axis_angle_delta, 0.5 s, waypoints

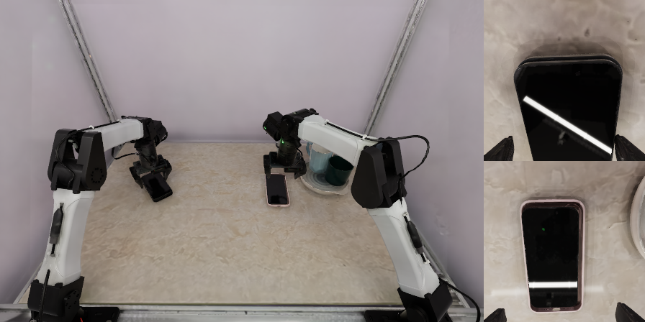R 424 -137 95, 20 1 -98, -1 -100 -1, 90. L 454 339 32, 2 9 -100, 56 -82 -7, 81. Camera -173 1 653, 77 0 -64, 1 -100 1

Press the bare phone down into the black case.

right position: -0.3 -0.2 0.8; rotation: 0.58 -0.81 -0.05 0.2; gripper: 9.1
left position: 0.1 -1.2 0.9; rotation: -0.98 0.11 -0.17 5.3; gripper: 7.7
